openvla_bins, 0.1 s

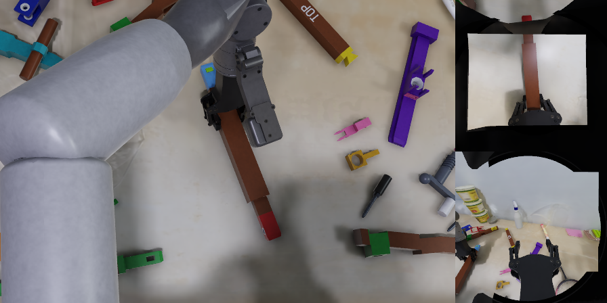R 410 -123 720, -30 -86 41, 95 -22 23, 72. L 1 -53 874, -5 53 85, -91 32 -25, 34. Camera 848, 18 -23 -96

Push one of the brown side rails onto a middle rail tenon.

128 128 128 128 128 128 255 128 127 128 128 128 128 77
